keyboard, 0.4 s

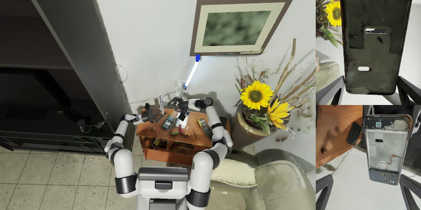R 85 1060 653, -79 58 21, -59 -81 1, 89. L 3 1081 613, 94 -31 14, -31 -95 -5, 69. Camera 1279, -1 85 53, 100 2 0

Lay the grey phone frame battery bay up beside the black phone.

R> a11 r9 w12 q1 j3 L> d4 f1 s2 k3 q2 l10 x13
